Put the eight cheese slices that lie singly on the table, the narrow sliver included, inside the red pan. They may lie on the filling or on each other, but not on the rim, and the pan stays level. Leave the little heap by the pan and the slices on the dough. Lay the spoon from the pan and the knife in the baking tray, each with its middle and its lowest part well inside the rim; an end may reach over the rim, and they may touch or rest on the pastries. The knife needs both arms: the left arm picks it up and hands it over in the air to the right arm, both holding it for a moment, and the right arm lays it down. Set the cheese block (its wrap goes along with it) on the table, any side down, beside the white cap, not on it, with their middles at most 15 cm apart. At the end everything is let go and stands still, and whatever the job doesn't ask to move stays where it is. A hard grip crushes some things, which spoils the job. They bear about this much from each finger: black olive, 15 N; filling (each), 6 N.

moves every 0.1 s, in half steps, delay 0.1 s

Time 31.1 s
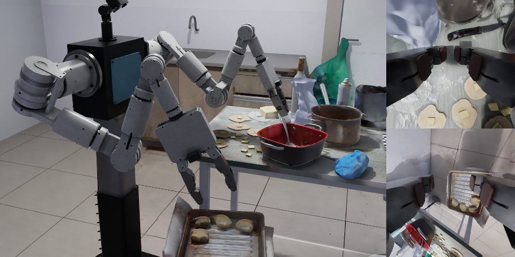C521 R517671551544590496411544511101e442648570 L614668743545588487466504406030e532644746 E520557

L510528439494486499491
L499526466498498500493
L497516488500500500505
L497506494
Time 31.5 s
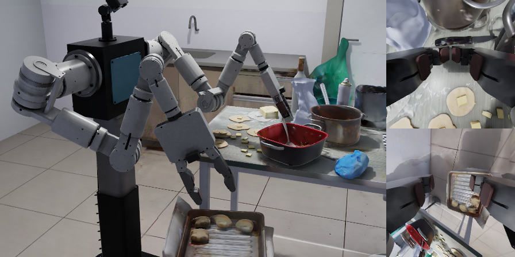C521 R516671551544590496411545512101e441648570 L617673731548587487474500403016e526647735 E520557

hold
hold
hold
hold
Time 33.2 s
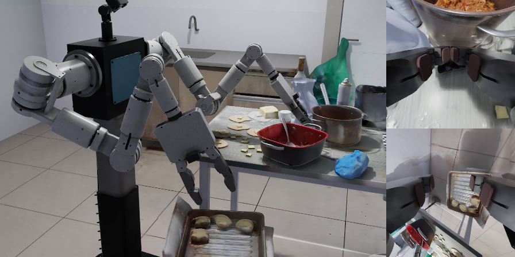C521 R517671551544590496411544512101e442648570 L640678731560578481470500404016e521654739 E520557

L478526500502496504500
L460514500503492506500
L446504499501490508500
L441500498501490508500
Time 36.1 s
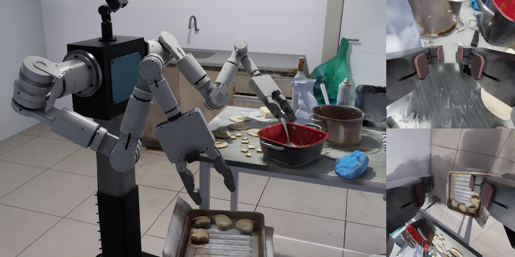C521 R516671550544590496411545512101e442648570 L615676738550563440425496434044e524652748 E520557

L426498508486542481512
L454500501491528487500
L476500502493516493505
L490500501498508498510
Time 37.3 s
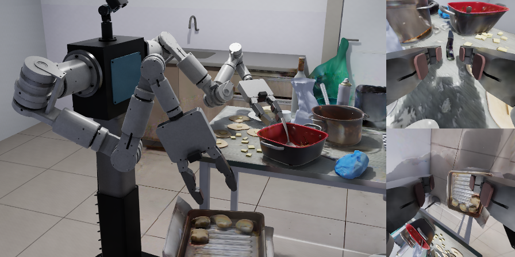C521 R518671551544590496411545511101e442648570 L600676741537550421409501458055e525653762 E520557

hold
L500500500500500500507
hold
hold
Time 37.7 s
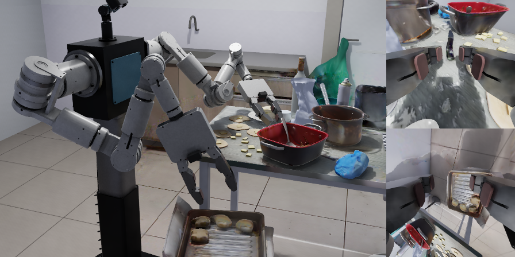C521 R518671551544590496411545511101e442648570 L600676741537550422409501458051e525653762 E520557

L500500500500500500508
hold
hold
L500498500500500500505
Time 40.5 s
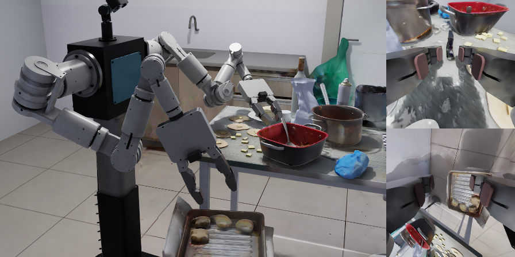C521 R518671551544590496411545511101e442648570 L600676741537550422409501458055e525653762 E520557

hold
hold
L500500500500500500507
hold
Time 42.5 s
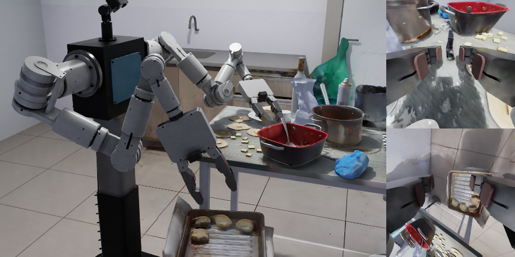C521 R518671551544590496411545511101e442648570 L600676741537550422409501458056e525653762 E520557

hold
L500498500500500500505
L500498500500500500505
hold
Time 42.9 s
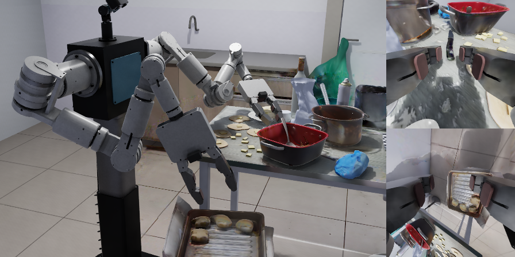C521 R518671551544590496411545511101e442648570 L600676741537550422409501458054e525653762 E520557

L505506491
L510512483500502500508
L516518474500504498500
L519524468500506498500
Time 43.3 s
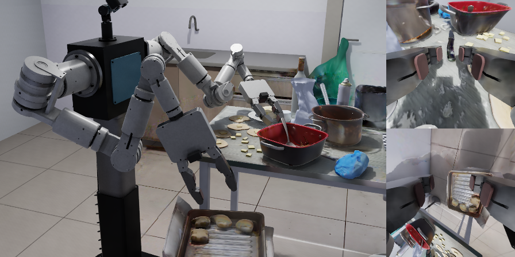C521 R518671551544590496411545511101e442648570 L601677739537550421409502459051e524654762 E520557

L512522475500504500505
L507518485
L503516494
L500514498
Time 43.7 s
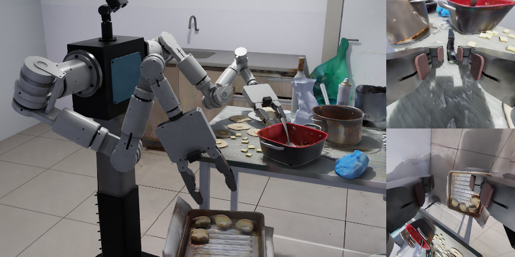C521 R517671551544590496411545511101e442648570 L604681734535550420408502461049e523655760 E520557

L498514500
L500512500500500500495e501496494
L500508500500500500495e505494493
L500500500498500500495
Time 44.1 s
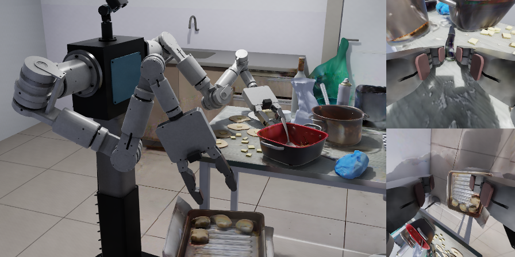C521 R517671551544590496411545511101e442648570 L604684734535550421408503461043e522656760 E520557

L500504502498500502495
L500502500500500502495
L500502500500500500495
L500504500500500500495
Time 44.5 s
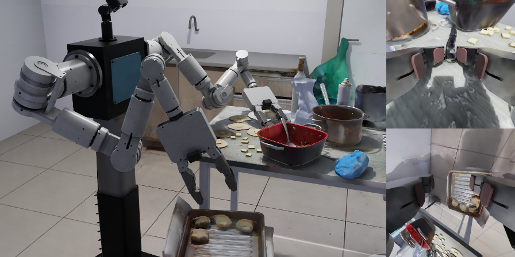C521 R518671551544590496411545511101e442648570 L604684734534549420408502461022e522656760 E520557

L500506500500500500495
L500506500500500500495
L500506500500500500495
L498504500500500500495e503496492
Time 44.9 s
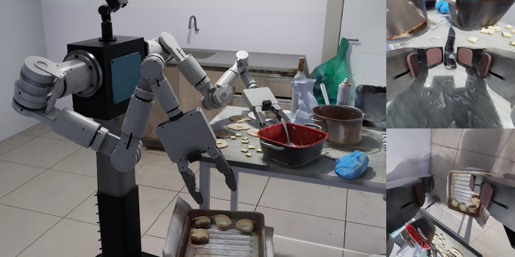C521 R518671551544590496411545511101e442648570 L604686734534550420408502461008e522656760 E520557

Le503494492
hold
L502500500500500500508
hold
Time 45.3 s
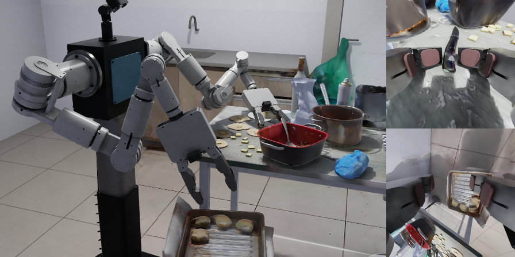C521 R518671551544590496411545511101e442648570 L604687735534550420408502461005e522656759 E520557

hold
hold
R500500502 L495490511500500500490
R500498504 L492482521
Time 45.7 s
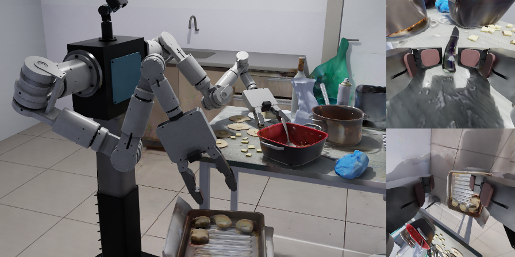C521 R517671551544590496411544511101e442648570 L603687735534550420408501462005e522656760 E520557

R501498506504500502500e497496472 L487480537500498500496
R501500510508500501500e497494464 L482478548500496500496
R499500506508500501500 L476478563502492500496
R501498514510500503500 L473476573502490500496
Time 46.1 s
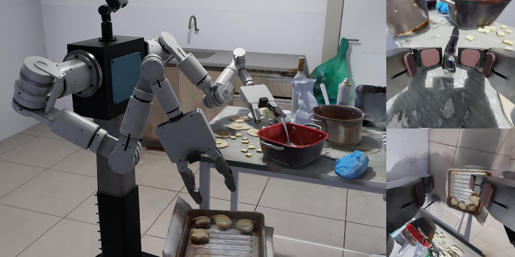C521 R517672553543590500411543513101e441648566 L600683742535550421408502460005e524654764 E520557

R504496520514500503500 L471474575500492500496
R504496524516500502500e499492470 L471472573
R503498526518500502495e494494462 L482454546500516498496
R500500520518502502495 L492438517498534498496
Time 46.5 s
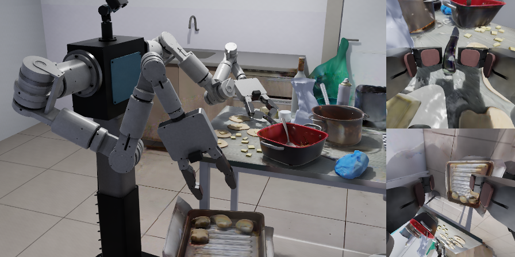C521 R517672558542590510410540517095e442646564 L594677756536550421409501459005e527651773 E520557

R503498530522502504505 L499436492498542500496
R505496534522500504500e498494478 L504440478498546500496
R505496532522500502500e493498470 L505442469498544500496
R502498524522500502500 L503444466498542500496
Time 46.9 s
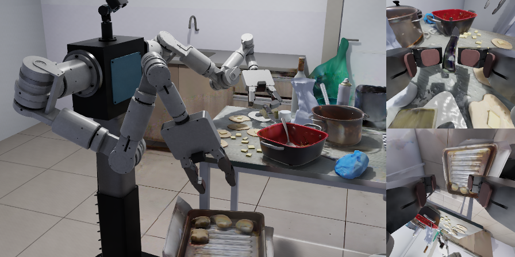C521 R519671566540588525409534523094e443645560 L593664754511548413401501488005e534635788 E520557

R503498530522500504500 L497448446498540500496e532408537
R503498532522502504500 L492450430500538500496e532406517
R503498534522500504494e485506473 L481462405502528500496
R503496532522500504500e481508464 L475468382502518500496
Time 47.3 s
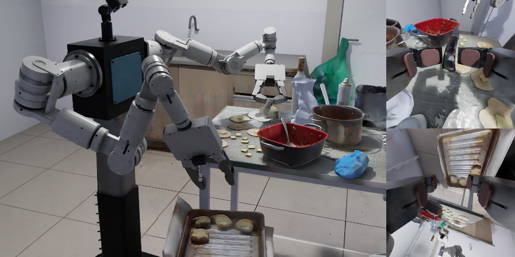C521 R519671572538584539408528529086e442645558 L592654741487548413401502516005e541619793 E520557

R500500522520502504507 L469480364500512498496
R503500530522500504500 L467486362502508500496
R503500534522500504500 L467488362502506500496e491550400
R503498532522500504500e480514482 L467488362500506498496e486544409
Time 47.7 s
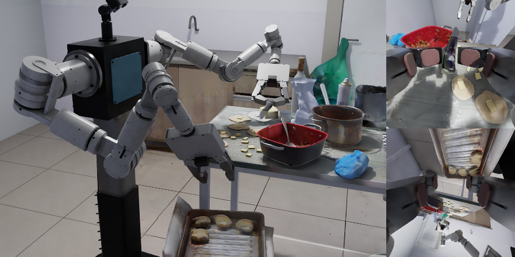C521 R520670578536578552408521533086e440646554 L586649714480549415403502524005e543625772 E520557

R503498532522500502500e476516476 L463492365502508498496
R500504526522502504500 L465488365502506498496
R501502530522502504494 L463488365502506498496
R503500530522500504500 L461490365502506500496
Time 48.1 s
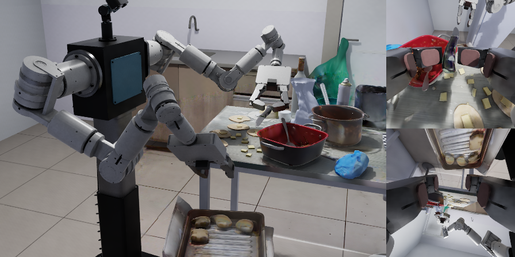C521 R521669585534569564408513536077e437649552 L579647686477550417404502528005e540631752 E520557

R503498528520500504508e483512488 L455500368504506500496e471522428
R502498524518500502500e481514486 L450510372504504498496e464528433
R500502518514500503500 L441526385506504497496
R502502518512500503500 L434532392506502497496
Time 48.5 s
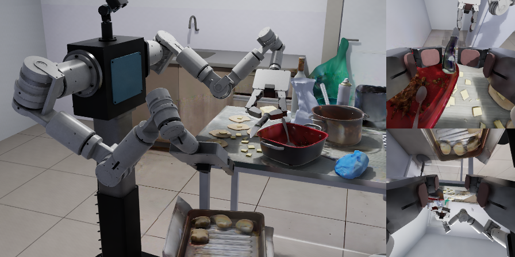C521 R521669591533560573407505537079e434651551 L571648659475553419405502531005e533636736 E520557

R501500514508500501500 L428542402506500497496
R501500512508500501500e485508491 L423550411508500497496e438556462
R501498508e485508485 L420558419508500497496e438562480
R498502502 L418566425510500495496
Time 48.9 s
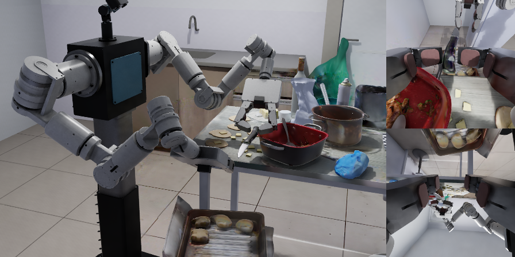C521 R521668594533555577407502538076e433653551 L556657638477558422405503530005e521645724 E520557

L417568428510498497496
L414564426508498497496e438558502
L421560431508498497496e452556521
L426564443510500495496
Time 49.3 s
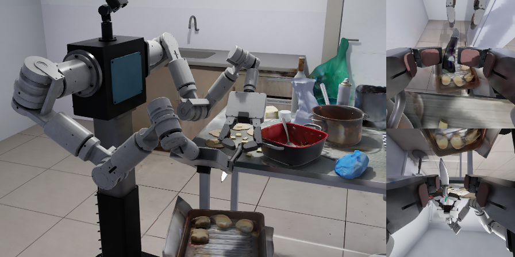C521 R521669593532555577407501538078e432653549 L540670622480563425404504529005e507657721 E520557

Re489502487 L448542459506500497496
Re488502485 L463524473e499520528
R500504496 L485512487e515512533
L496510502
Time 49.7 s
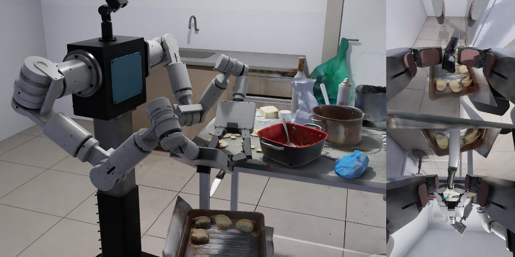C521 R521669593533555577408501538078e430653548 L531678614481566427404504528005e502662723 E520557

hold
hold
hold
hold
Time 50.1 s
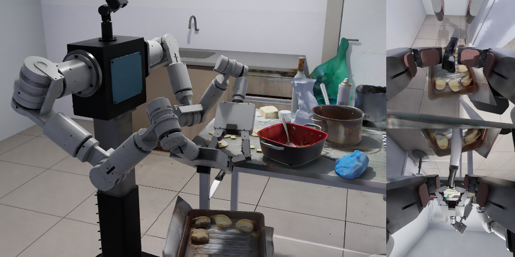C521 R521669593533555577408501538077e430653548 L530679615481566427404504528005e503663725 E520557

hold
hold
hold
hold
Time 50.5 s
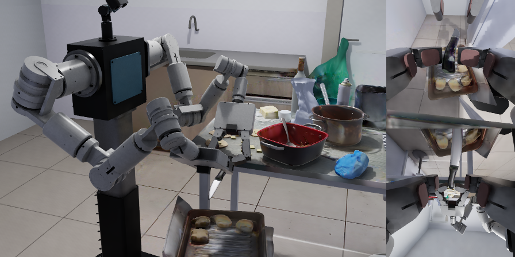C521 R521669593533555577408501538080e430653548 L530679615481566427404504528005e503663725 E520557

hold
hold
hold
hold
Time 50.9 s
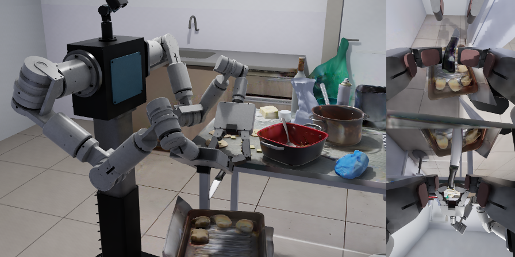C521 R521669593533555577408501538077e430653548 L530679615481566427404504528005e503663725 E520557

hold
hold
hold
hold
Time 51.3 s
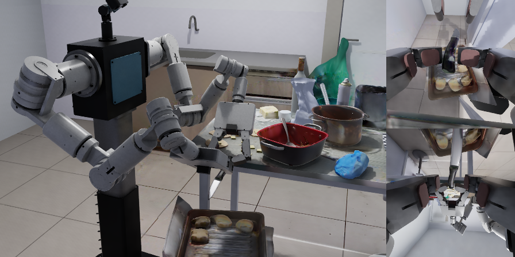C521 R521669593533555577408501538078e430653548 L530679615481566427404504528005e503663725 E520557

hold
hold
hold
hold
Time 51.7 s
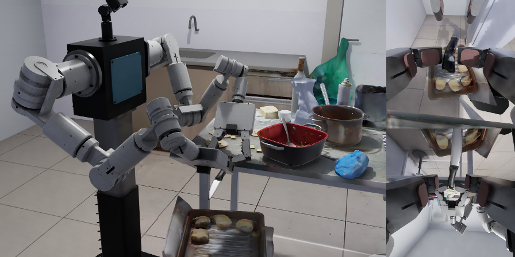C521 R521669593533555577408501538079e430653548 L530679615481566427404504528005e503663725 E520557

hold
hold
hold
hold
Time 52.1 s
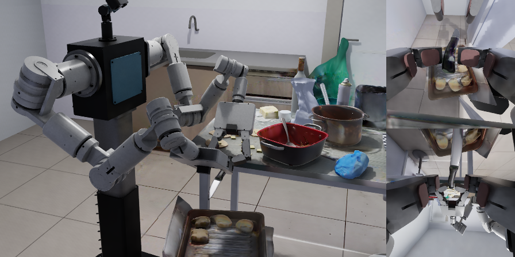C521 R521669593533555577408501538077e430653548 L530679615481566427404504528005e503663725 E520557

hold
hold
hold
hold
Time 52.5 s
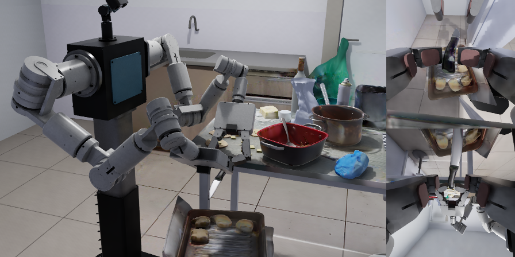C521 R521669593533555577408501538079e430653548 L530679615481566427404504528005e503663725 E520557

hold
hold
hold
hold
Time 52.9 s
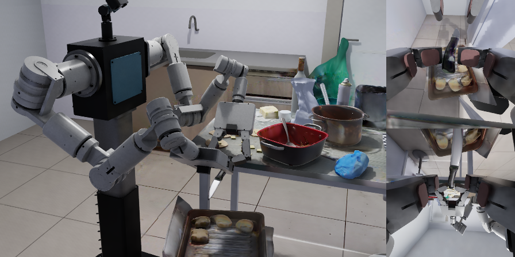C521 R521669593533555577408501538078e430653548 L530679615481566427404504528005e503663725 E520557

hold
hold
hold
hold
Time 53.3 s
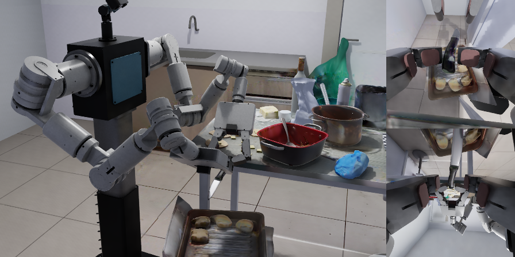C521 R521669593533555577408501538077e430653548 L530679615481566427404504528005e503663725 E520557

hold
hold
hold
hold
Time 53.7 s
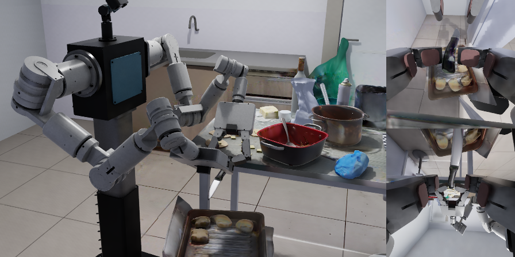C521 R521669593533555577408501538080e430653548 L530679615481566427404504528005e503663725 E520557

hold
hold
hold
hold
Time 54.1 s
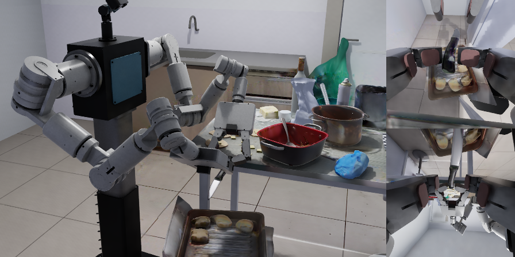C521 R521669593533555577408501538077e430653548 L530679615481566427404504528005e503663725 E520557

hold
hold
hold
hold
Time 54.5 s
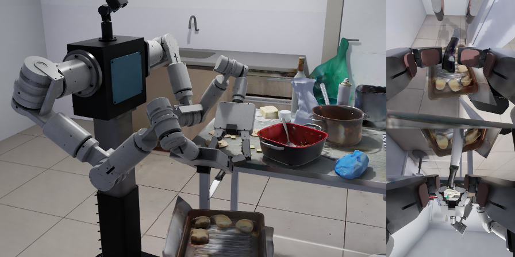C521 R521669593533555577408501538078e430653548 L530679615481566427404504528005e503663725 E520557

hold
hold
hold
hold
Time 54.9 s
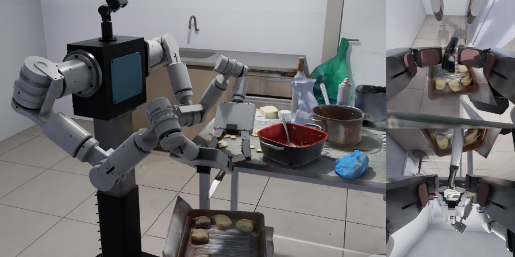C521 R521669593533555577408501538078e430653548 L530679615481566427404504528005e503663725 E520557

hold
hold
hold
hold
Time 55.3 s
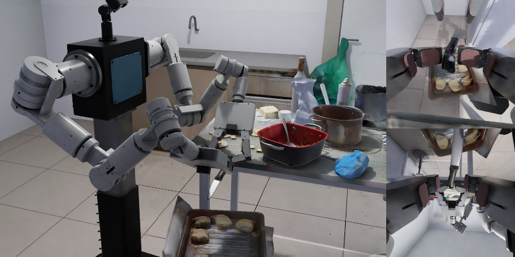C521 R521669593533555577408501538077e430653548 L530679615481566427404504528005e503663725 E520557

hold
hold
hold
R505508514502500500493
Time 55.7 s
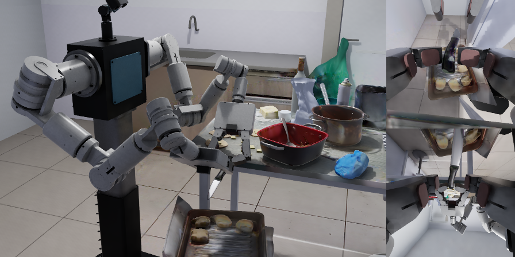C521 R521669593533555577408501538079e430654548 L530679615481566427404504528005e503663725 E520557

R511518527502502500491
R519534550502502500490
R525546570502500500483
R520540560500500502496
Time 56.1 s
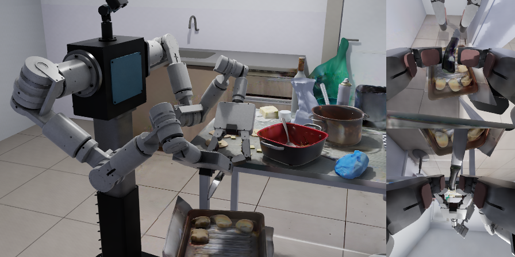C521 R524674600534553577408501540052e429657552 L530679614481566427404504528005e503663725 E520557

R512528543500500502494e489512511
R506514523502500500481e487508495
R503510510500500500481
R505508512500500500483
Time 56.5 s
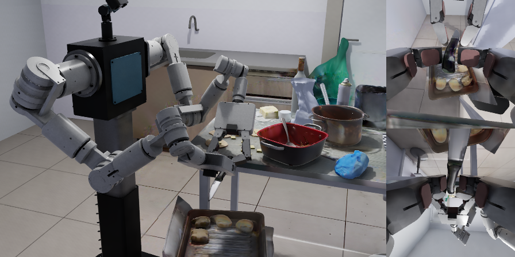C521 R527679609534553578408501539028e427660556 L530678614481566427404505529005e503663725 E520557

R508510515500500500489
R505512514500500500494
R503510514500498500495e491502493
R503508512500498500495e491502487
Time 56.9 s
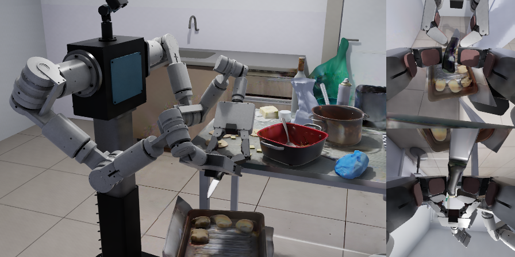C521 R528681612534553578408500539006e427660557 L530678614481566427404504529005e503663724 E520557

R503508506
R502504502
hold
hold
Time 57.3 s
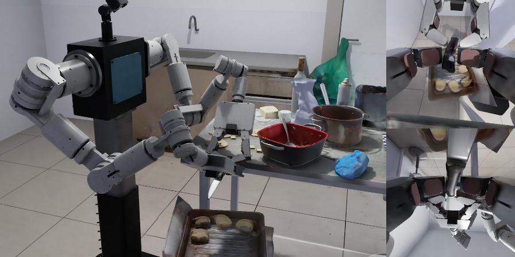C521 R529682613533553578408500539004e426660556 L530678614481566427404504528005e503663725 E520557

hold
L503494506502500500514
L503490510502500500508
L506482518500500498525e527496525
L508478523500500498514e505490491
L513476529500500498527e456470420
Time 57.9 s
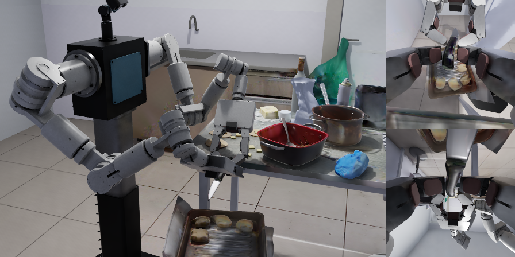C521 R529682613533553578408501539004e426660556 L531677617481567428404504529026e504662724 E520557

Re490500485 L504468522498498502525e460464418
R501512494498506500496e477510486 L499462512496498502506e496470462
R502528482496514502496 L505466514
R507552467496528504496 L515446531504496498500
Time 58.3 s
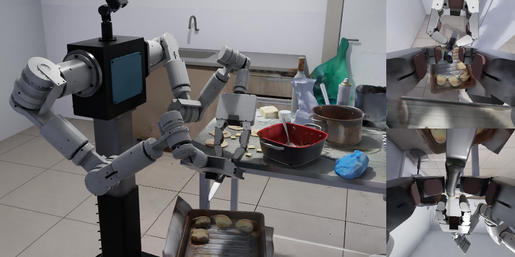C521 R530684612535554576409500542004e423663555 L532671622481567428404504529049e500655713 E520557

R512574455495538507496 L527424548508490497505
R509592449493544509496 L552420561518482494500
R513604443493548509496 L571434572527476491500
R509604443493550509496 L579442575529476491496
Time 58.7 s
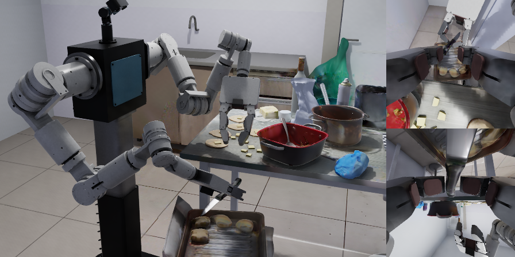C521 R534701600553560560426498567004e410674562 L540658634487575435402501521047e511644709 E520557

R509604449493550509496 L586452576529478493500e587418530
R510602453493548509496e421532562 L592466576530478495506e591428554
R512602453493548509496e431522559 L600482579529478493500
R508596459493536507496 L602496575526482496508
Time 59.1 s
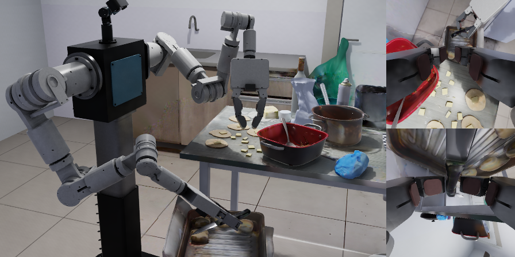C521 R537722585567567532458499591004e393683575 L557649649500587452400502505039e527627714 E520557

R505588469497526506496 L601502573524484496500e560448562
R503584472498516504496 L602508574524482496500e557450565
R502584476500506500496e472506477 L604510576524482496507
R500568482e474504460 L602508574522482498500
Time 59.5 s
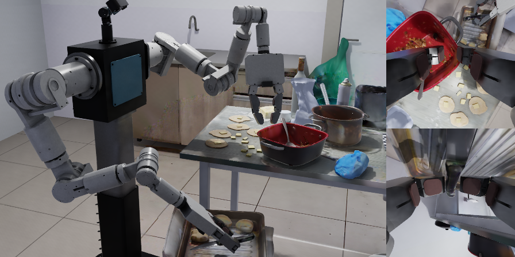C521 R539739577570569518474501597004e386684583 L578650664507595468400505493043e539616724 E520557

R496556482 L602508572522482498500
R499536494 L591520567518486498506
R500524502 L579530563514492499500
R501514506 L553530545508496499500
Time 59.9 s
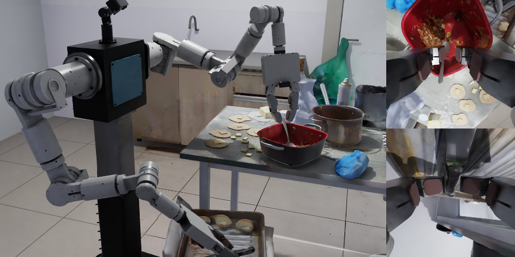C521 R538749574570569517475501597004e383685578 L598654677511598483402508484032e544606731 E520557

R503504506e496500478 L529522527502498500510
R503500506e496500476 L513512511
L505506506
R500500504 L500502502500500500509
